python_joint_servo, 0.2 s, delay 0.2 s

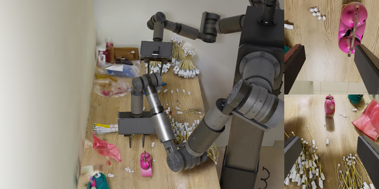R joints 150 -66 -128 -73 100 91 -60, 455 -111 293, -13 81 -58, 99 16 -1, 50. L joints -114 -94 129 -111 -15 131 23, 430 261 176, 1 0 -100, -94 -33 -1, 44. Camera 37 1524 1361, 23 -78 -58, -96 -28 0
right.servo_j([2.624, -1.153, -2.229, -1.270, 1.750, 1.581, -1.054])
right.gripper.move(0.050)
left.servo_j([-1.981, -1.643, 2.248, -1.943, -0.258, 2.285, 0.405])
left.gripper.move(0.044)

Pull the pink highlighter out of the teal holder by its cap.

left.servo_j([-1.990, -1.565, 2.166, -1.932, -0.253, 2.216, 0.110])
